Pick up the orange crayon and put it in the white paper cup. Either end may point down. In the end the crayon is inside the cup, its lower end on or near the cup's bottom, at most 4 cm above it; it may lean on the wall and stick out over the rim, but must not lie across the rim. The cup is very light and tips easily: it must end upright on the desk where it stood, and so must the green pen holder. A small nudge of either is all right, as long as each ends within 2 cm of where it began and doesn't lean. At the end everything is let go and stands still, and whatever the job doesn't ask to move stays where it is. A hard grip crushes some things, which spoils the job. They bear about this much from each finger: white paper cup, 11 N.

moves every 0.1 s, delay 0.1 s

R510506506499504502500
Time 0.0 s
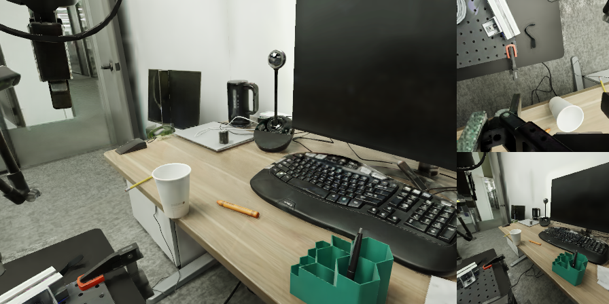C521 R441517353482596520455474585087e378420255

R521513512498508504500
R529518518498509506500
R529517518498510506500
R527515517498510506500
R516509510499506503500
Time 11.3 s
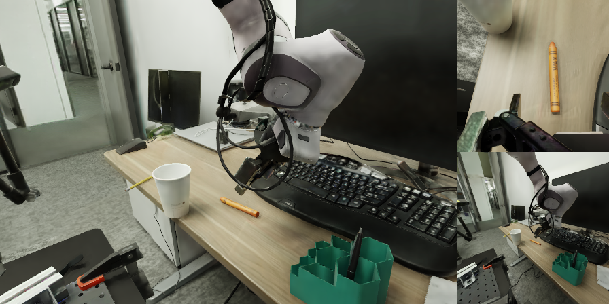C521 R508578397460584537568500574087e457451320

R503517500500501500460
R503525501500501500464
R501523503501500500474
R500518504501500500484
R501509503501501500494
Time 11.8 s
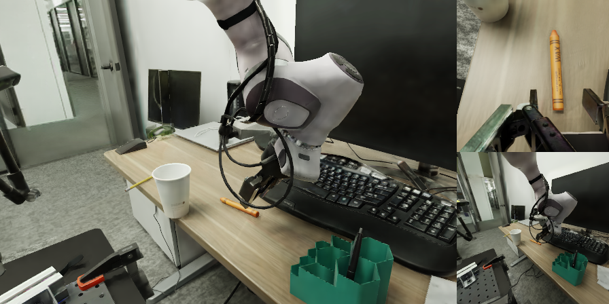C521 R509588398460584537568501573048e459456321

R500507503
R499507503
R498511503
R499510503
R499507503
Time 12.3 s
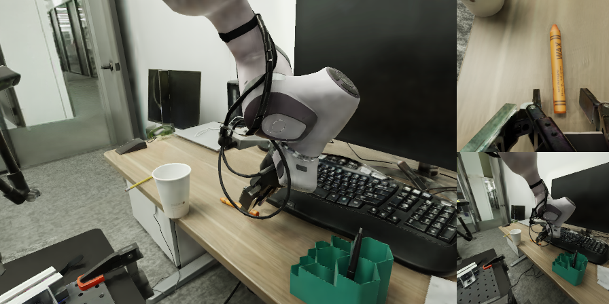C521 R508592398460584537568501573048e460459322

R499506503
R499507502
R499505502
R500502502500500500460
R500500502500500500460
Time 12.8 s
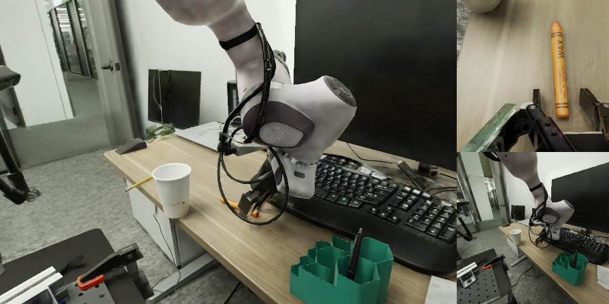C521 R508595399460584537568500573045e461461323

R500501501500500500460
R500502500500500500466
R500501500500500500475
R501500500500500500485
R500500500500500500486
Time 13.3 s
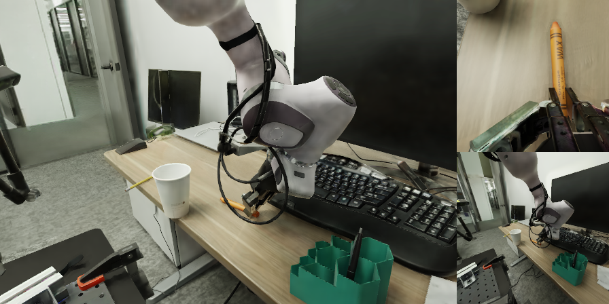C521 R508595399460584537569501573014e459458323

R500500500500500500486
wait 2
R500487500
R499474500499500499490
R497458499494500493490
R494455497488499488490
R490456499486500485490
R489459499486500486490
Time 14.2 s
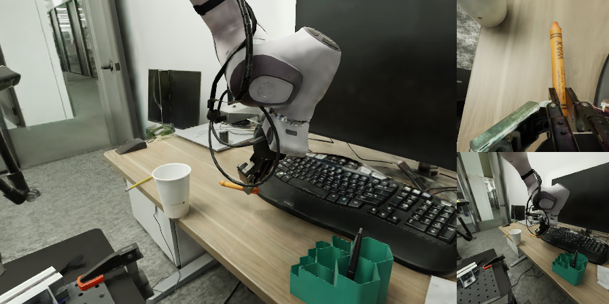C521 R506576401472592526568500573014e449446323

R489460495487501486490
R487459496487501486490
R482459498487500485490
R480462498486500486490
R476465498486501486490
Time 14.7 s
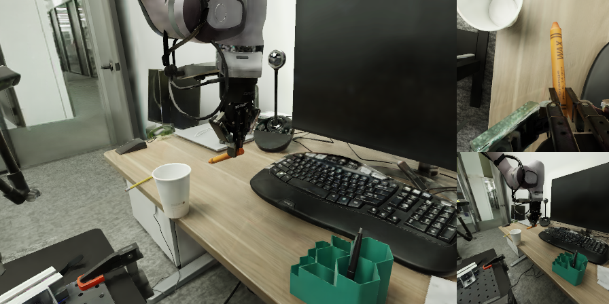C521 R498555400496600504568500573014e429432322

R474466498487501486490
R468470499487500485490
R466474500487500486490
R466483501488500487490
R471490501490500489490
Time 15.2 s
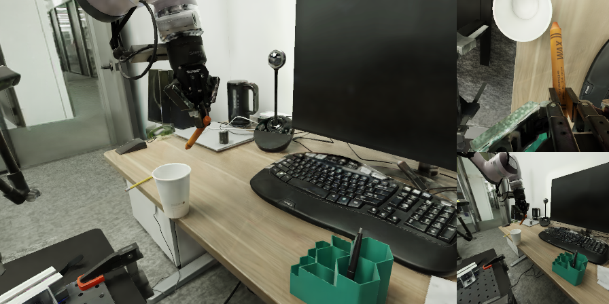C521 R481541401520596481568501573014e416426320

R478493500493500491490
R490495500496500495490
R492499500497500496490
R491501500496501495490
R486503501496500494490
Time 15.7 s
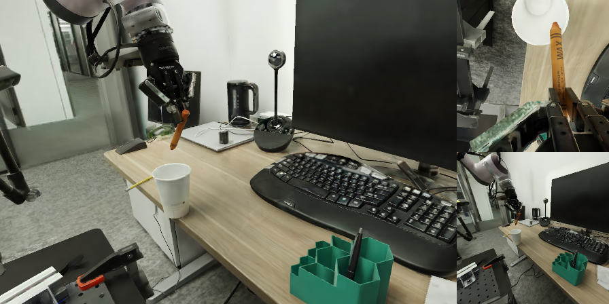C521 R473539401529591472568500573014e411425321

R488501502497500496490
R494500500498500497490
R496500500498500497490
R493501501498500497490
R493502501498500497490
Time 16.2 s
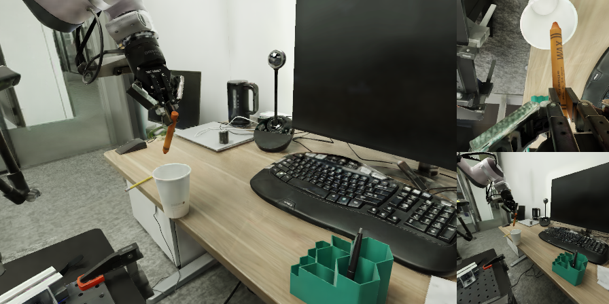C521 R468540402534588468568500573014e408426323

R494501501498500498490
R496500501
hold
hold
hold
